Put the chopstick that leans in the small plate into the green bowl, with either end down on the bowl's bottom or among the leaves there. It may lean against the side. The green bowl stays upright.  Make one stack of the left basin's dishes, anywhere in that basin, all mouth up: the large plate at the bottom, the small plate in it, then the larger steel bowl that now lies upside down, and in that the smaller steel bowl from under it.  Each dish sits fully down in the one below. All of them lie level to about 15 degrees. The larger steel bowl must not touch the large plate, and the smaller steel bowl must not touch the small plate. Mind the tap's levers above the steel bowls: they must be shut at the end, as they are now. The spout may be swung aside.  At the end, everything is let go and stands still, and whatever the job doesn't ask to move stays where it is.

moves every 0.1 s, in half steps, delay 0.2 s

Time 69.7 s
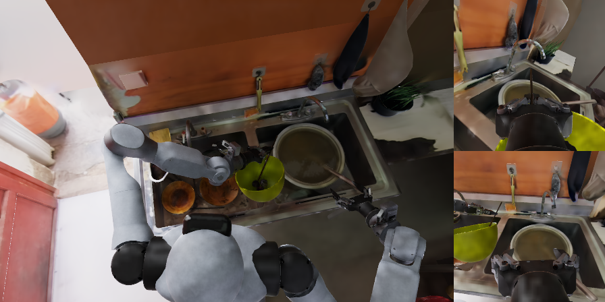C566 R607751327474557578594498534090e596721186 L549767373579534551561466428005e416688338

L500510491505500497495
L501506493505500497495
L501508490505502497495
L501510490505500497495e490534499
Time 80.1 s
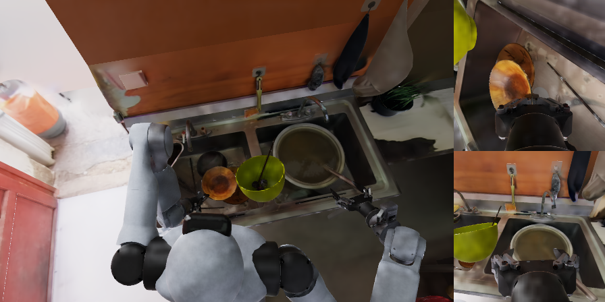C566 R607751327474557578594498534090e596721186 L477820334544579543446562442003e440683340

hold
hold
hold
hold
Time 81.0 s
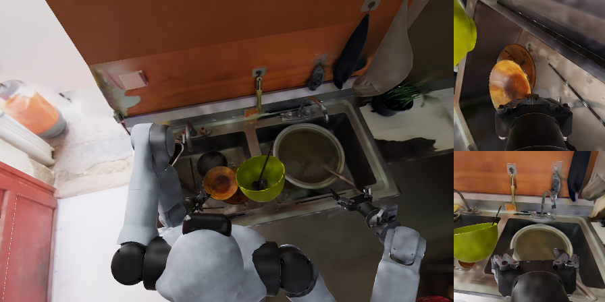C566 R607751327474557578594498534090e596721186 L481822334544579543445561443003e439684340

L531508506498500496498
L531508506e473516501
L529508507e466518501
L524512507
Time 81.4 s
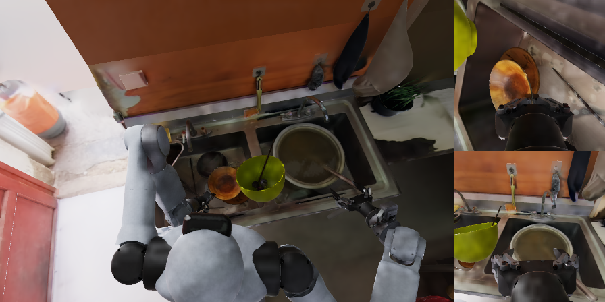C566 R607751327474557578594498534090e596721186 L485823335545579543446562443003e435687341

L523516505
L521518505
L521516505e487524501
L518516504e481524499
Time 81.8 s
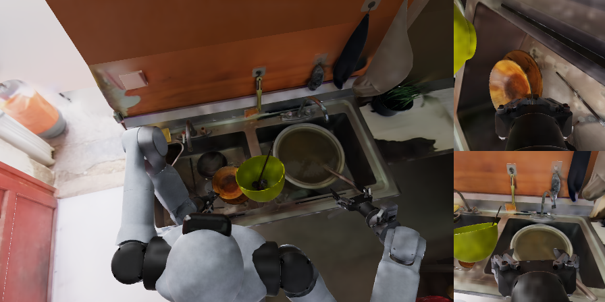C566 R607751327474557578594498534090e596721186 L490827337545578543447562442003e432692341

L516512505
L516512505
L515510503
L513510502
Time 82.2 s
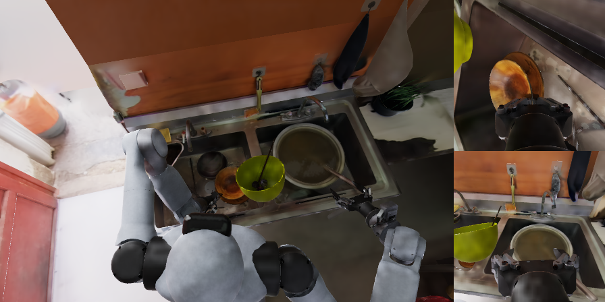C566 R607751327474557578594498534090e596721186 L493829337545578543447562442003e431695341

L513508502497500499498e490512499
L508508502e486510499
L505506504
L503508501
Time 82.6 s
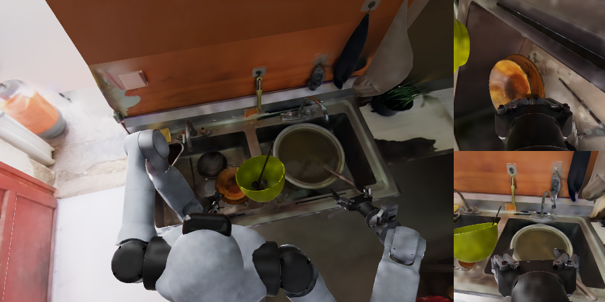C566 R607751327474557578594498534090e596721186 L496831337545579542446561442003e431698341

L503508501
L503508501
L502510499
L502510499
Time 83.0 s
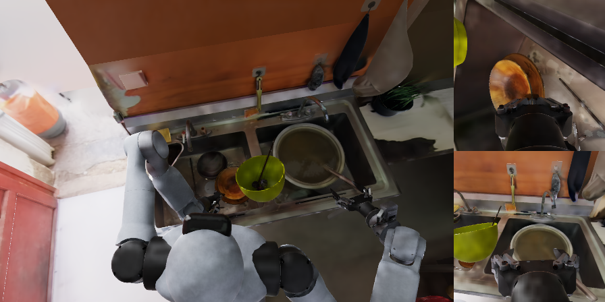C566 R607751327474557578594498534090e596721186 L496833338545579542447561442003e431700341

L502510499
L502508499
L500508500
L500510500
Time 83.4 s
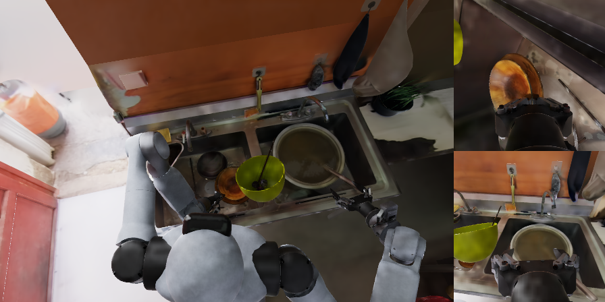C566 R607751327474557578594498534090e596721186 L496835338545579542447561442003e431701341

L500510500
L502506499
L499504498
L498504496
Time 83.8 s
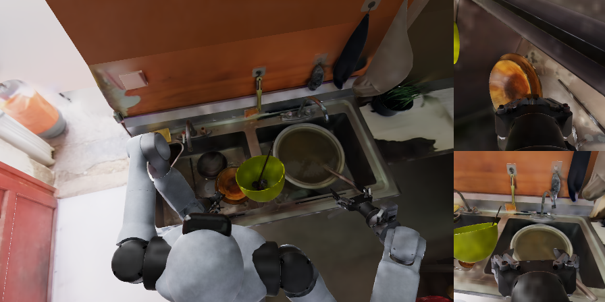C566 R607751327474557578594498534090e596721186 L497836338546578542447562442003e431703341

L498504496
L498504496
L499502498
hold
L499502498e493506499
Le493506499
L496502497
L496502497
L497502499
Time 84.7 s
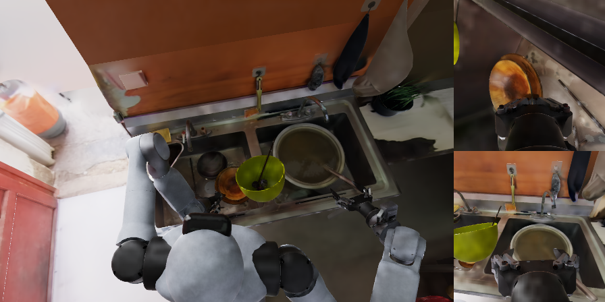C566 R607751327474557578594498534090e596721186 L497836338546578542447562442003e431703341

hold
L496500497500498500514
L495498496501498502514
L493486492500500500511
L495474491
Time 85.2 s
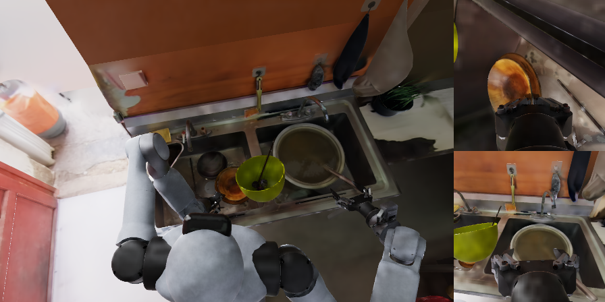C566 R607751327474557578594498534090e596721186 L496837338545579542447561441009e430703341

L492468493
L492468493
L492468493
L492468493
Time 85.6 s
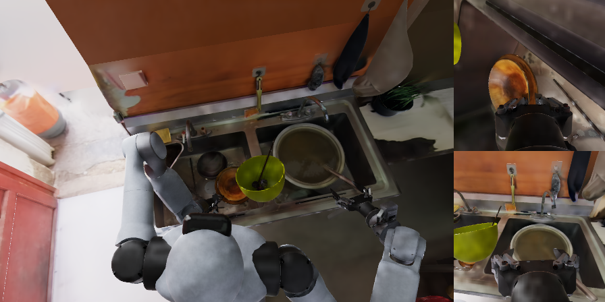C566 R607751327474557578594498534090e596721186 L493833335544580541447560440016e428701341

L496476497
L502474504e507476501
L505468509e510468501
L507474508
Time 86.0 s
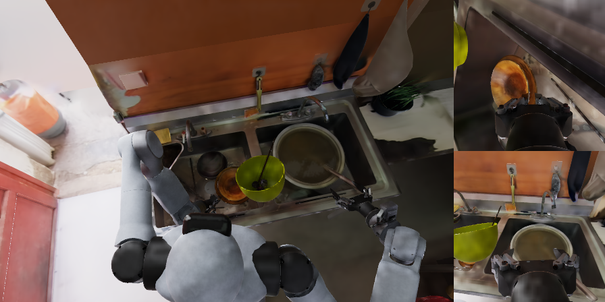C566 R607751327474557578594498534090e596721186 L491829332544580541447560440016e426698341

L506486506
L506492506
L506492506
L506492506
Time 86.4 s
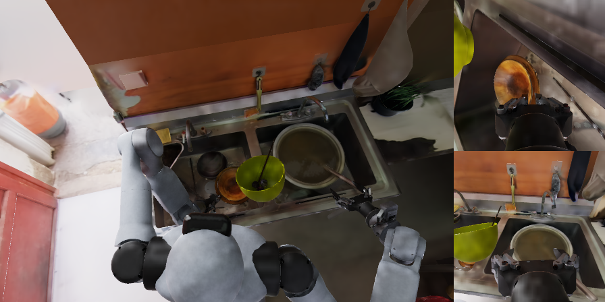C566 R607751327474557578594498534090e596721186 L491827333544580541447560440016e427695341

L505494504
L502496504
hold
hold
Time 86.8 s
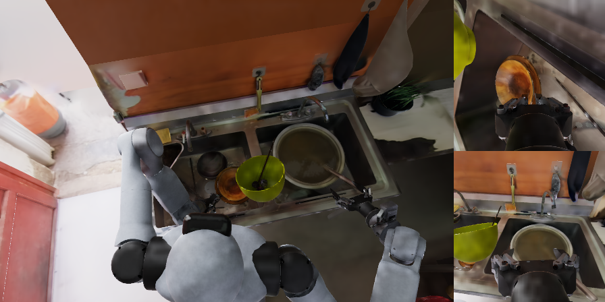C566 R607751327474557578594498534090e596721186 L492826333545579542447561441016e427695341

hold
L495504523504496495500e488512500
L473516579518486483500e455542493
L422534632530476476500e420574483
L364546639536472478500e401586470
L342542608535476485500e409580463
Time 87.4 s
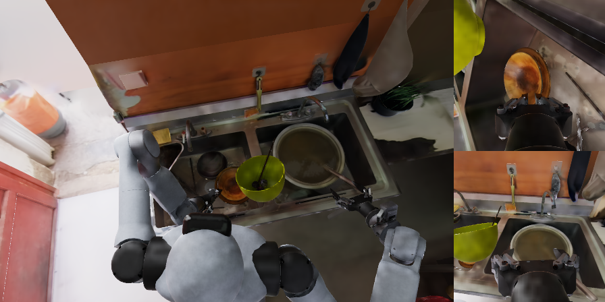C566 R607751327474557578594498534090e596721186 L487827348550567555460574446016e419701339

L375534555522486495500e438556470
L442520519507494501500e473524485
L485506506
hold
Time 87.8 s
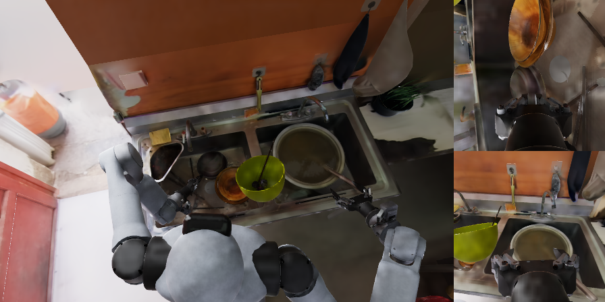C566 R607751327474557578594498534090e596721186 L465833362548553571471585456016e406712334

L497504499
L497504499
hold
hold
hold
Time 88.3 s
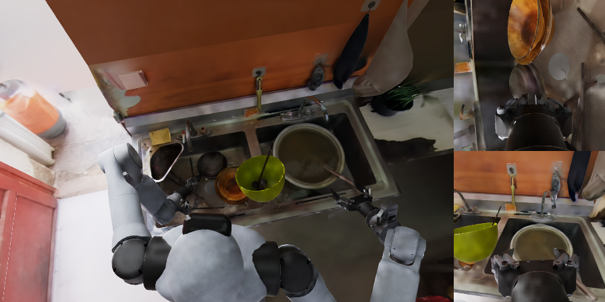C566 R607751327474557578594498534090e596721186 L465833362547553571471585456016e406712334

L501504502500500500540
L503508505500500500540
L507508508500500500540
L509508509501500497540
L509508511501500497532e525504509
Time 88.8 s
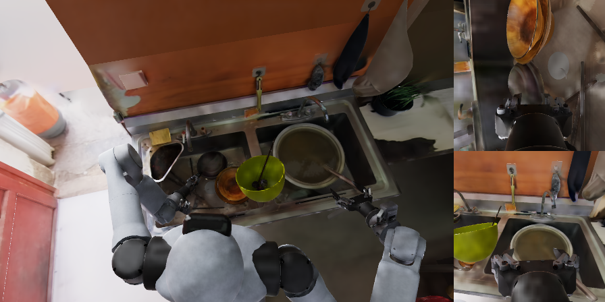C566 R607751327474557578594498534090e596721186 L465834363547553571471585456052e406713334

L509508513500500500518e531502510
L512508514501502502505
L510510518
L512512518
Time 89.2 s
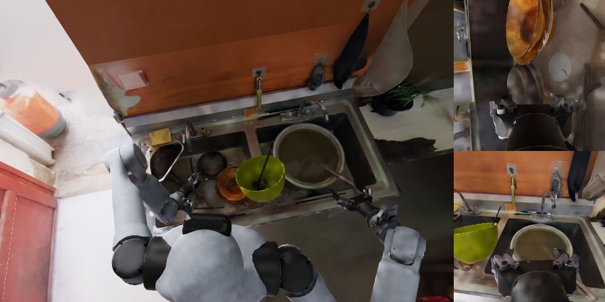C566 R607751327474557578594498534090e596721186 L467836366547552571472585456089e410715335

L515510519
L509504513
L509502513
L512504514e520498507
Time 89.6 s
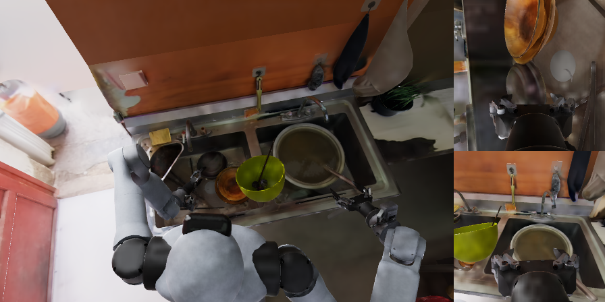C566 R607751327474557578594498534090e596721186 L469838369547552571472585456089e413715336

L511502512e519498505
L508500510
L505498513
L509486511504502498500
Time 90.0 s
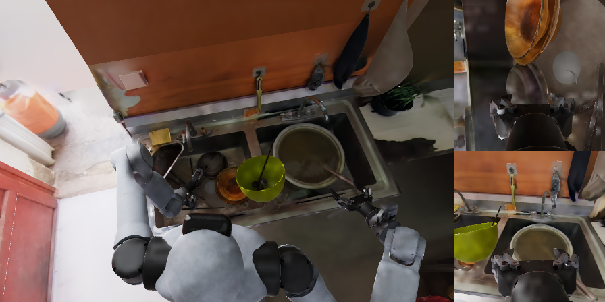C566 R607751327474557578594498534090e596721186 L470839371547552571472585456089e415716336

L508472510509502495500
L505478504507502496500
L505482504504500495500
L508474507506500494500
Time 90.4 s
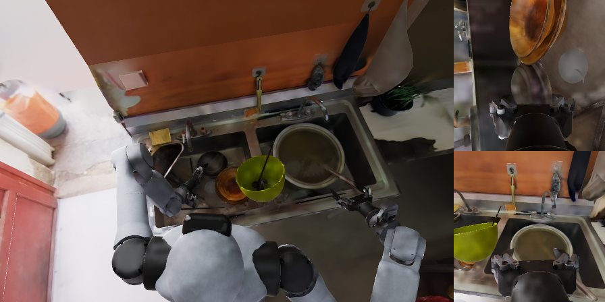C566 R607751327474557578594498534090e596721186 L471836373549549572473587459089e414715336

L509470509507502496500
L508480507
L503490505
L501496502
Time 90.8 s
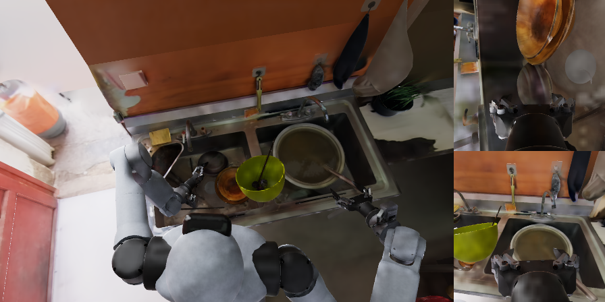C566 R607751327474557578594498534090e596721186 L472832374550546574475589462089e414714336

L502496499
L502496499
hold
hold
hold
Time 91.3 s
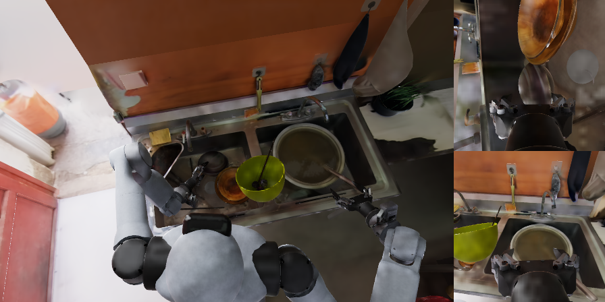C566 R607751327474557578594498534090e596721186 L472831374550545574475589462089e414714336

hold
hold
L502488504504500498500
L505478509506500494500
L508474510506500494500
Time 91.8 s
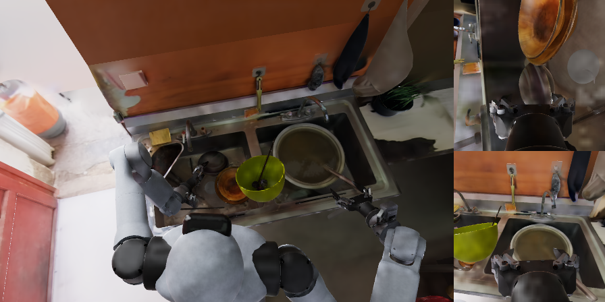C566 R607751327474557578594498534090e596721186 L473831374551545574475589463089e414714336

L507482508
L509480509505500497500
L510476510507500496500
L513472511506502494500
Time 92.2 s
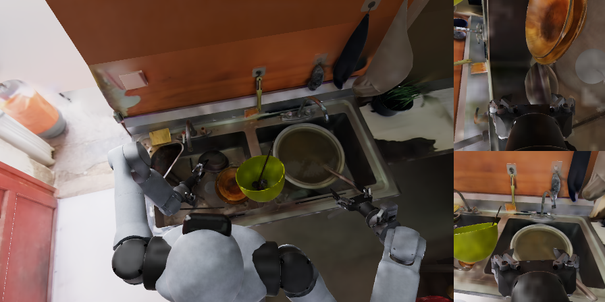C566 R607751327474557578594498534090e596721186 L473827376552541575477591466089e413713336

L509480509504502495500e484498495
L510478510505500497500e484500495
L511478512506498494500
L516474512506500494500
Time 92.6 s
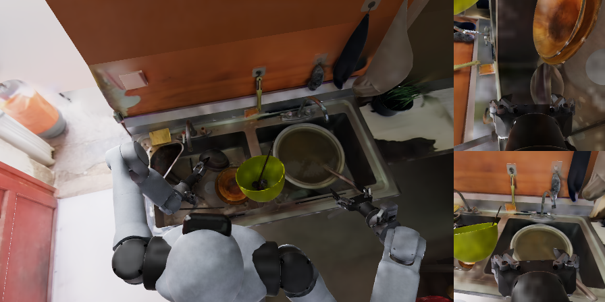C566 R607751327474557578594498534090e596721186 L475822377554536576479593470089e411712336

L513476511506500494500
L517474514507500496500
L518478513505500497500
L519478514504502495500
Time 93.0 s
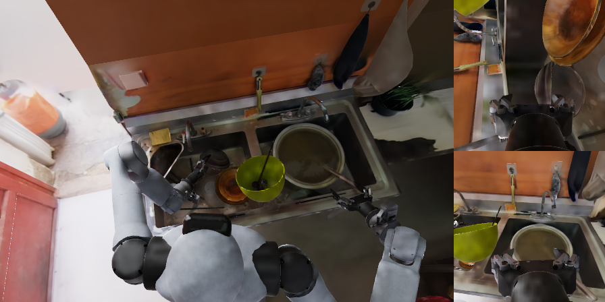C566 R607751327474557578594498534090e596721186 L477818379554531578482595474089e410712336

L519478514506502494500
L513484511
L517486511
L520484512504500498500e495504498
